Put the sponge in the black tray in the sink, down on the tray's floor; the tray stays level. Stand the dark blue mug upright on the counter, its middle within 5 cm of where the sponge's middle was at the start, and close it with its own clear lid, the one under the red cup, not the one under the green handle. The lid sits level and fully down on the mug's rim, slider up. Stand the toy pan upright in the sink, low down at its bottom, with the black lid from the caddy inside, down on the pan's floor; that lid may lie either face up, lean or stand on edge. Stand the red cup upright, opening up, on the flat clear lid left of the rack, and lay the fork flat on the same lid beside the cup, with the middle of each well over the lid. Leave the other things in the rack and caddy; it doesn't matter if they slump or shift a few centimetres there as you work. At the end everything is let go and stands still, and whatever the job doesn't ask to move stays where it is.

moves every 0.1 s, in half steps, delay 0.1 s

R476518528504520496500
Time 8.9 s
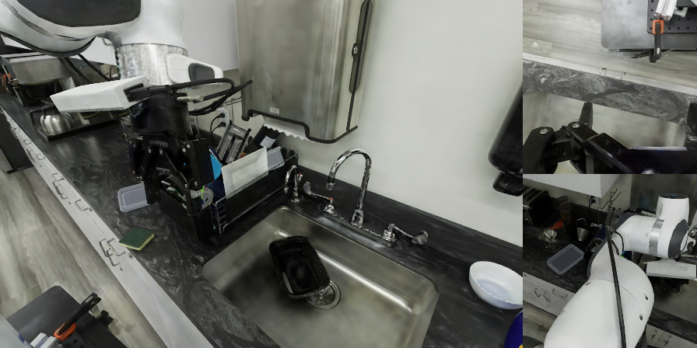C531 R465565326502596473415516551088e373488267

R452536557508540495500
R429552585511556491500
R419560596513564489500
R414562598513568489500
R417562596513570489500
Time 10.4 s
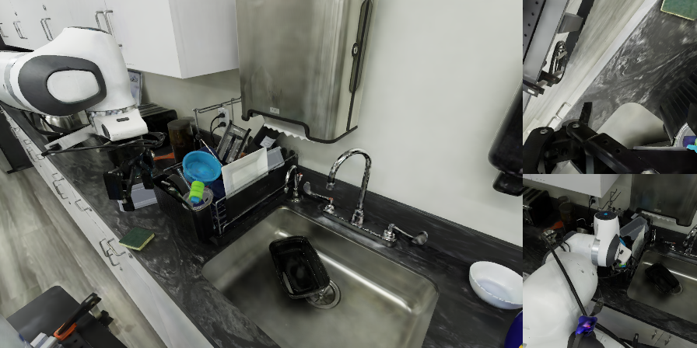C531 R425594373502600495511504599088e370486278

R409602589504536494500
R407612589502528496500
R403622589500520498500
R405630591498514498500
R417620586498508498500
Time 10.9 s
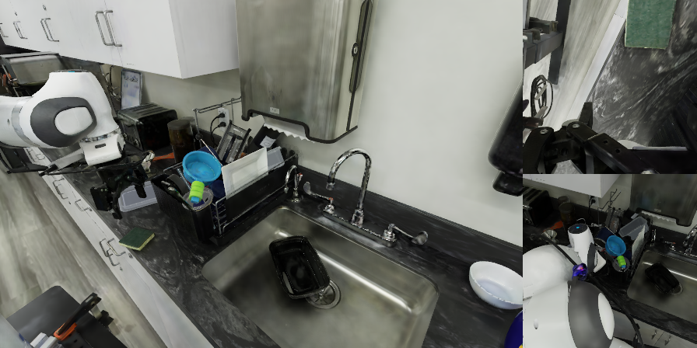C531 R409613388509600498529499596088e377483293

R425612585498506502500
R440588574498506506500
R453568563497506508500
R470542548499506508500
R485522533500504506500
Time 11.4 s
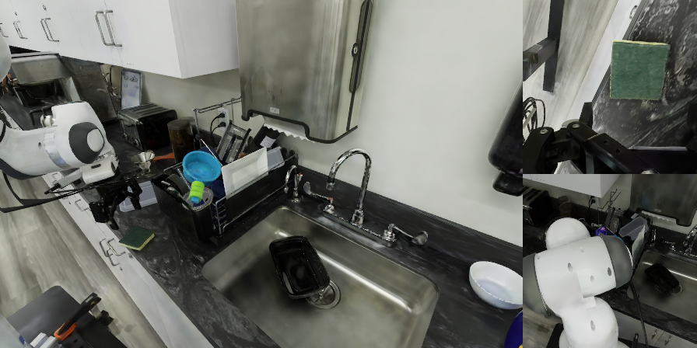C531 R396631399511599496531500595088e394483316

R496506522
R503498516
R505496512
R505496508
R506498506
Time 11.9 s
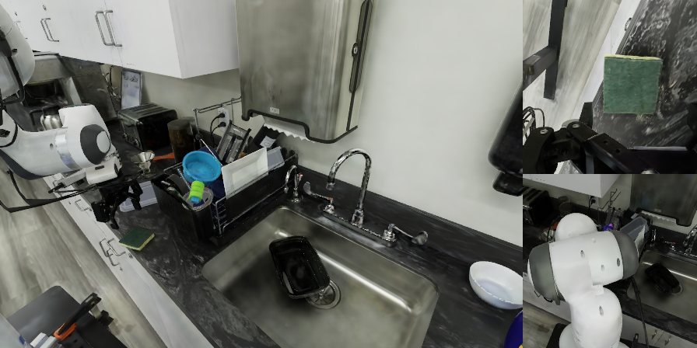C531 R395632401509599496532501595088e398485320

hold
hold
hold
hold
hold
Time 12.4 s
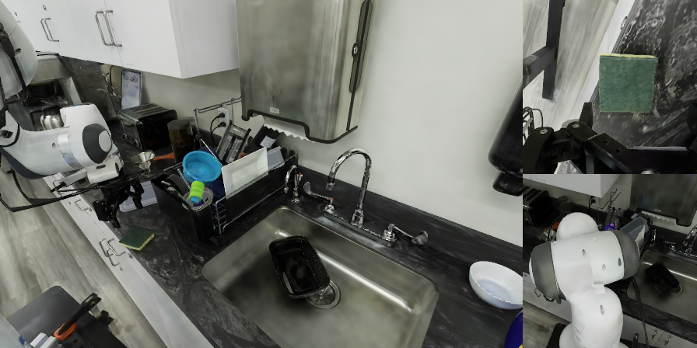C531 R396632402509600497532500595088e399485320

hold
hold
hold
R500528494500502498500
R503558490
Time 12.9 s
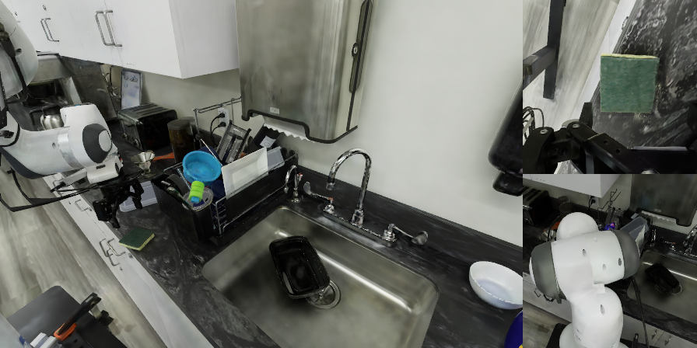C531 R396632402510599496532500595088e400485321

R501578490
R497588492502504506500
R492588497501504508500
R492582503501502508500
R489562507502500506500
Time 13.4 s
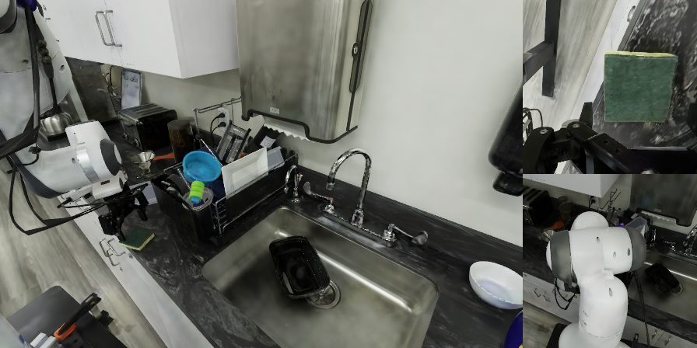C531 R398644399512599495534500594088e407490329

R487546507
R487526509
R489514507
R489506507
R492504505
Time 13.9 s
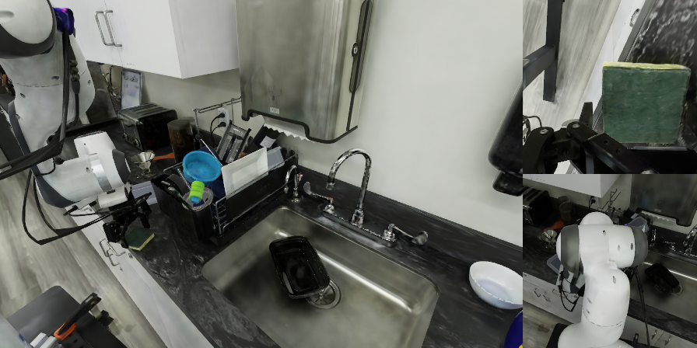C531 R398650399511599494534502594088e412494335

R492504503504500502460
R492504501504500502460
R494504500504500500460
R494502498502500500460
R496502494500500500460
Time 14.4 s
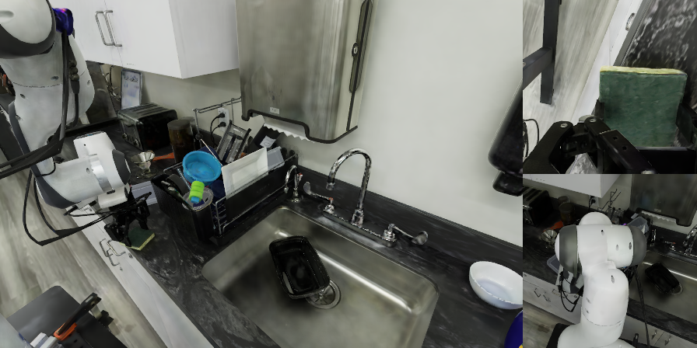C531 R397651401510599496534500594066e411494335

R496500494500500500460
R498500494500500500460
R498500494500500500460
R498500494
R500500494
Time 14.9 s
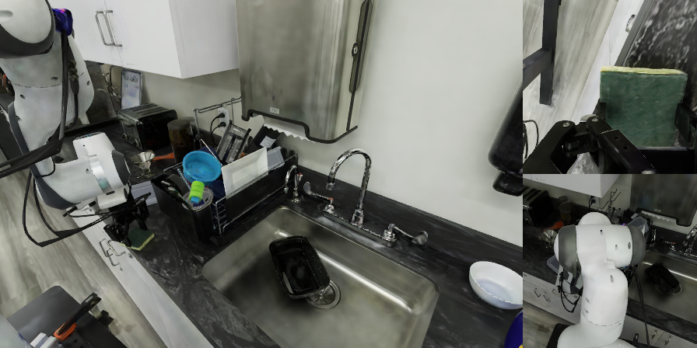C531 R397651401510599497534500594065e411494336

R500498494
R500498496
R502498496
R502498496
R502498496
R502498498
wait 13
R506446498500498502490
R508394495502496504490
R513350491502492504490
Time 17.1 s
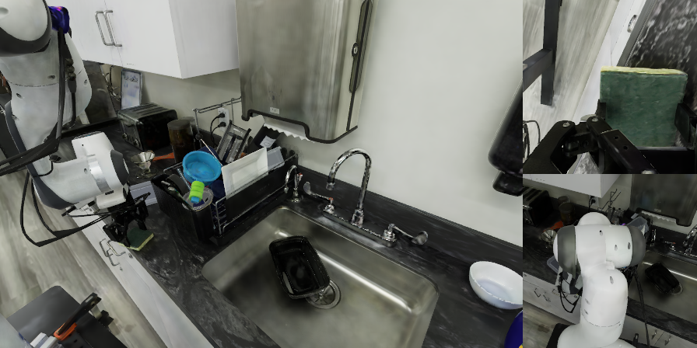C531 R396649400509600496535500594065e408493333

R517370485502492498490
R522362476502490494490
R522358472500488496490
R526340478500488500490
R545332493502484500490
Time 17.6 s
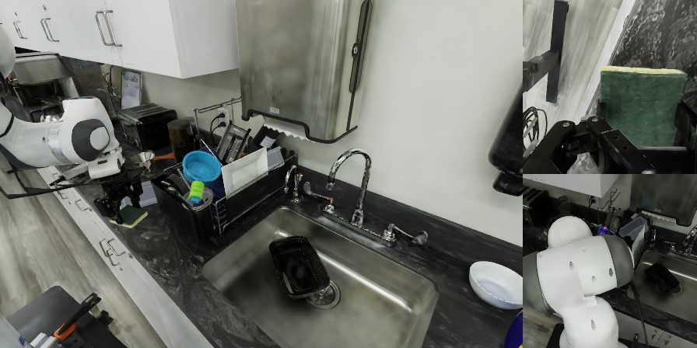C531 R398625400506600497533501594065e391483313

R552330508504482502490
R566342525504478506490
R579354540503476510490
R591374545501474512490
R599388548499474514490
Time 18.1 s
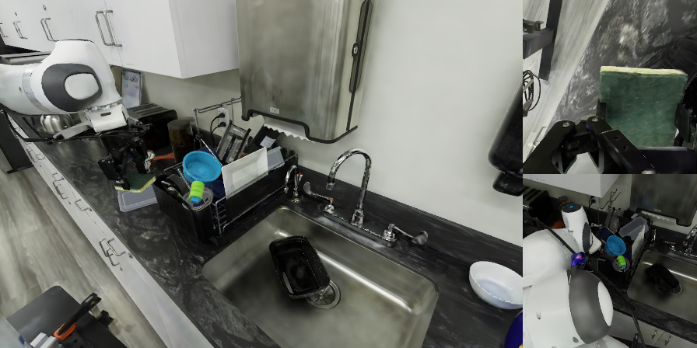C531 R414593402508600500523498597065e377482296

R612410532497472512490
R625428517497470510490
R637456492495470510490
R644476473495470508490
R652492457494470506490
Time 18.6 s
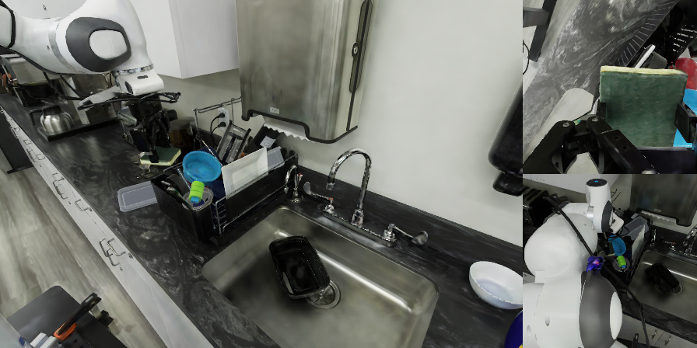C531 R434578402506600502510497599065e380481296

R654500447494470506490
R652512449496470504490
R652522453496472504490
R649544469498474502490
R650562485498476502490
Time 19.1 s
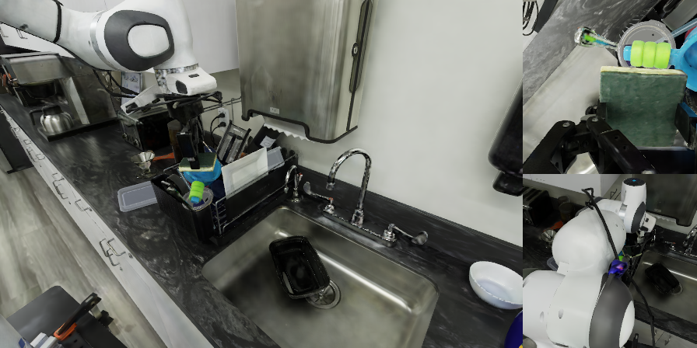C531 R462578390506600501496499600065e387481298

R644590505500478500490
R643610519500480500490
R640630531500482500490
R640640537500482500490
R641644541500484500490
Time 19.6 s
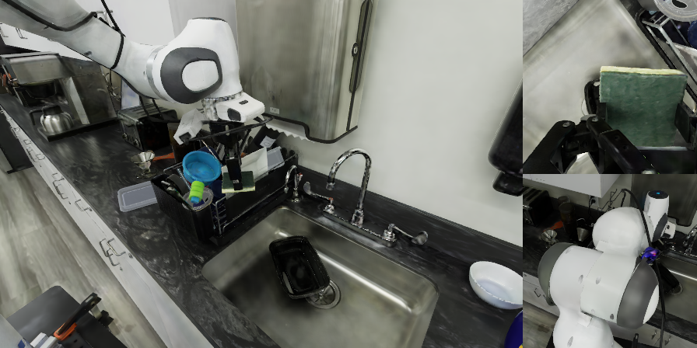C531 R487595387509600502487500599065e405483307

R641646541500484500490
R641648539500484500490
R638652538500486500490
R626660536500486500490
R616668535502488500490
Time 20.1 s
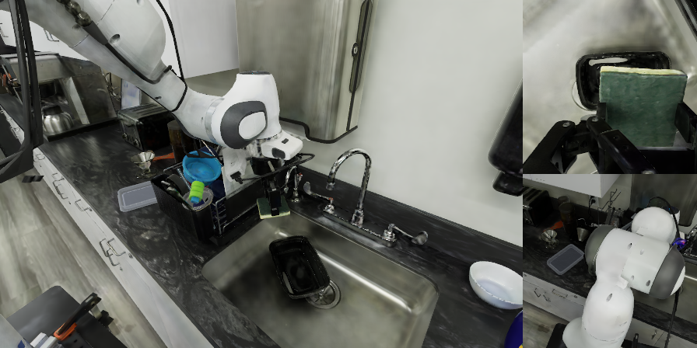C531 R507616390511599502482500598065e425491318

R596678533502490500490
R582686530502492502490
R566678527500492502490
R556668526500492502490
R546636524500494500490
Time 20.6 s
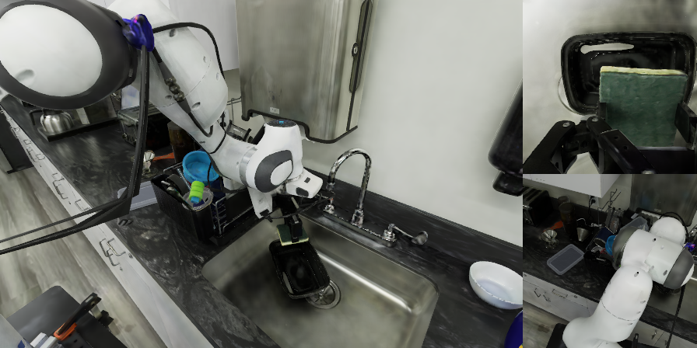C531 R520643393510599502480500598065e443507328

R539608521500494500490
R529572518500494500490
R523546514500494500490
R517532509500494498490
R514526505500494498490
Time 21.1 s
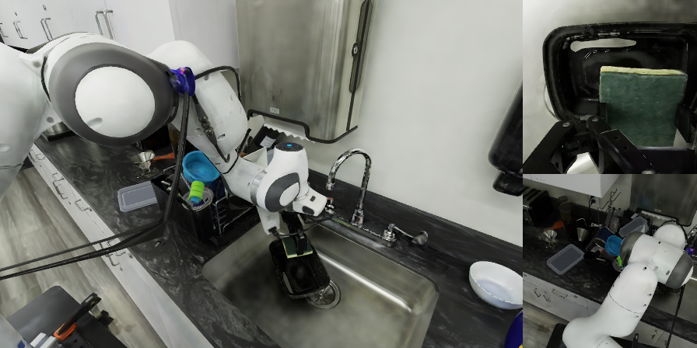C531 R524656396510599503480500598065e450518333

R510526503500494500490
R508528503500494500490
R506526502
R506522502
R504514502
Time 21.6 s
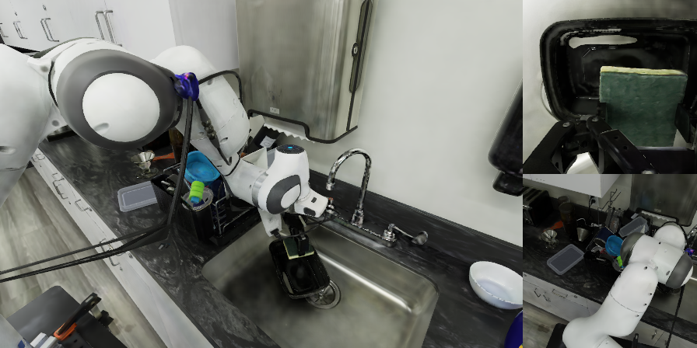C531 R525659396510599503477500597065e451520333

R502504502
hold
R500492500
R498494498
R496494498
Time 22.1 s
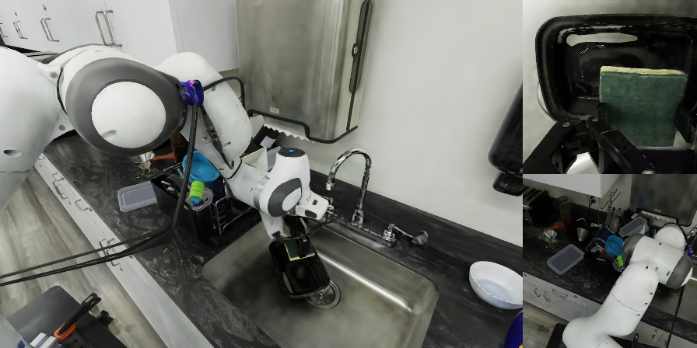C531 R526660397511599503477499597065e451521334

R496496496
R496496496
R496496496
R496496496
R496496496
R496496496
R496496496
R494496496
R494496496
R494498496
R496498498
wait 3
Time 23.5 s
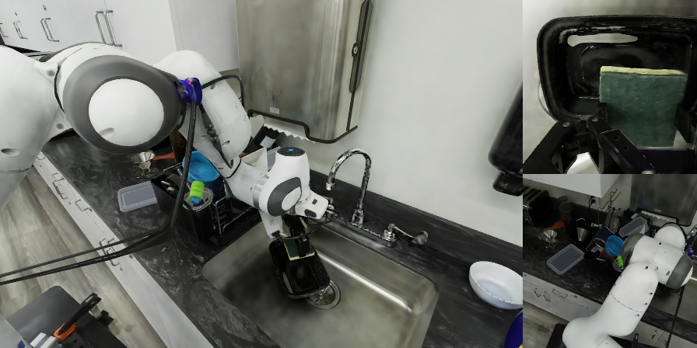C531 R525659396511599503477499597065e451521334

hold
R502542498
R506584496
R510616499
R518636505
R523634514
R527624520
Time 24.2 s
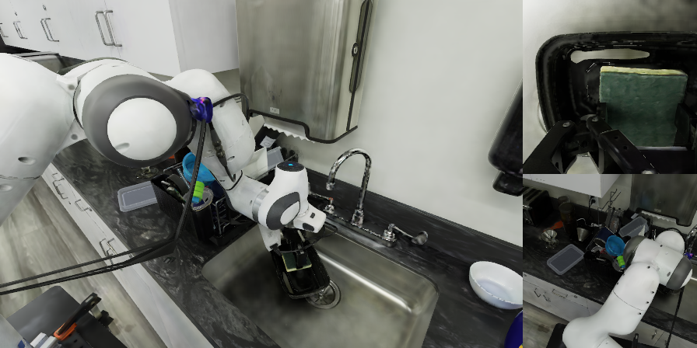C531 R523671393508600502477500597065e454527335

R528592522
R526564524
R526540524500500494490
R524524522
R523518520
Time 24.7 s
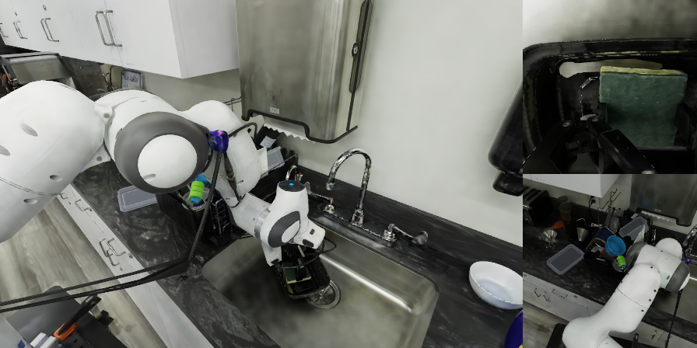C531 R524683393508600502478500597065e457537338

R517518515
R515520513500500496522
R513522513500500496522
R511520511500500498522
R509516511500500498515
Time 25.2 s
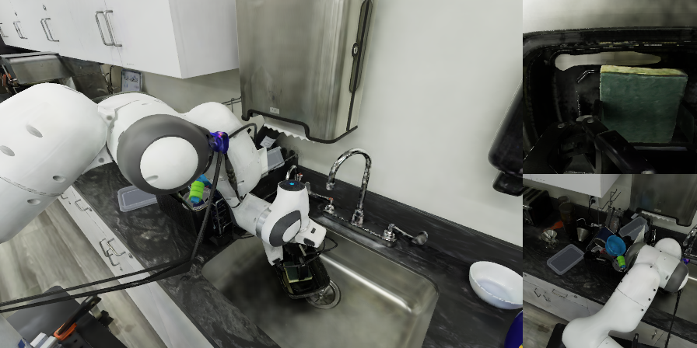C531 R526684395509600502477500597075e457538339

R508510507500502498507
R506502502
hold
R500494500
R498496498
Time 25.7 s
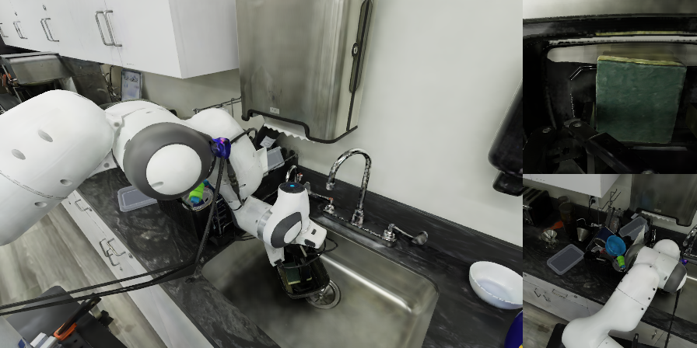C531 R527686396510599502477500597086e457541340

R496496498
R496496498
R496496498
R496496498
R496496498
R496496498
R496496498
R496496498
R496496498
R496496498
R496496498
R496496498
R496496498
